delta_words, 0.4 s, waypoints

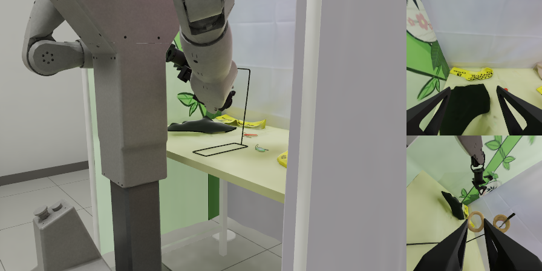R 6 105 1226, -16 -7 98, 54 -84 3, 30. L -19 65 1618, 75 39 54, 60 -4 -80, 89. Camera 338, 0 22 98, 100 1 0

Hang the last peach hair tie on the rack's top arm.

R left 12 up 63 near 32 tipaway 17 cw 6 tipright 8 close 1 L left 2 up 1 away 1
